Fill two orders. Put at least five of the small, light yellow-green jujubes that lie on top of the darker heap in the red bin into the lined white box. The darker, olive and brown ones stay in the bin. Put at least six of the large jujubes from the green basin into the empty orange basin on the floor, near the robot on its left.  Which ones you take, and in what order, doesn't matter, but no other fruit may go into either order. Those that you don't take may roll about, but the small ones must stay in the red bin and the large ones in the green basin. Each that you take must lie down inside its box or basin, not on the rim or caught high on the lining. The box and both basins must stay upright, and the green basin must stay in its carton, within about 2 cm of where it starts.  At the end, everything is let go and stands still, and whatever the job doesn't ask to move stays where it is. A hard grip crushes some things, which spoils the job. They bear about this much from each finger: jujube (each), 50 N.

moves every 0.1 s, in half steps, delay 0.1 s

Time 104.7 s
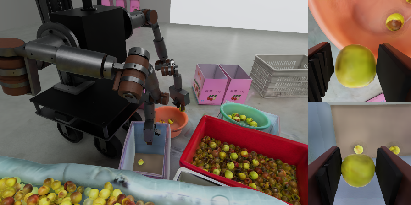C534 R492688431500600500490500400032e485554383 L542691510516599502443508581036e528639583 E500558

R497528499 L487524506
R500528500e499534494 L489524505
R498530501e499536494 L489526505500502500500e468516506
R497530504 L489526505e464518504
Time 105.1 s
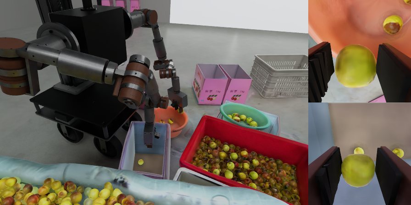C534 R492694431501600500491500400032e485560384 L540695511517599503444507582036e525640584 E500558

R498528501 L486524504
R498528501 L491524504
R498528501 L491526504
R498530501 L491526504
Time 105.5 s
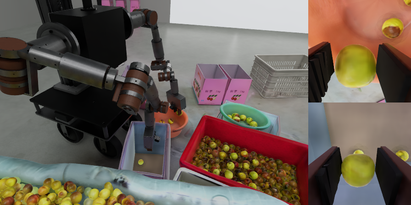C534 R492700431500600500490500401032e485566384 L538701511517599502444508582036e520642586 E500558

R497530499 L493526503e474512501
R498528501 L493526503e471512500
R498528501e495536494 L491526504
R498528501e494536492 L495524503
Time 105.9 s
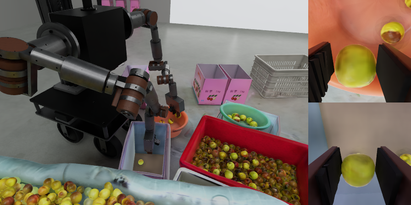C534 R492706431500600500491500400032e484571384 L536706512517599502444508582036e516644587 E500558

R497528504 L496524502
R497530499 L496526502
R498530501 L496526502
R498528501 L497526504e481508498
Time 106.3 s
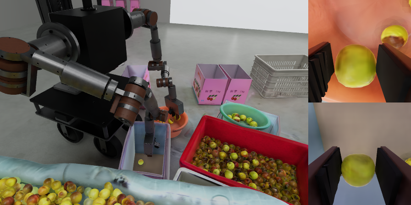C534 R492712431500600500490500400032e483578384 L536711512517599502444507583036e515644587 E500558

R498528501 L496526502e479508499
R496528502 L496526502
R498526501 L498524501
R498526501 L498522501
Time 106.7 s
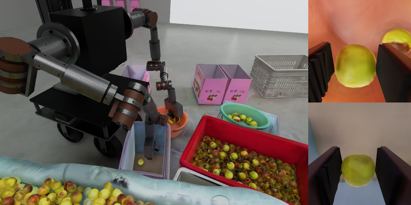C534 R491718430500600500490500401032e481583385 L535717513517599502444507582036e512645587 E500558

R498524501 L500520500
R498520501 L500520500
R498518501e492526493 L498518501
R498516501e492526493 L498514501
